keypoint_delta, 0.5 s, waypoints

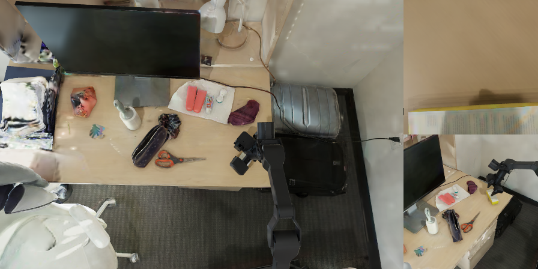R 156 1086 284, -34 90 27, 65 2 76, 86. Camera 1183, 0 95 31, 100 0 0

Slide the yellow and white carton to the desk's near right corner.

R517476486493499505507500504
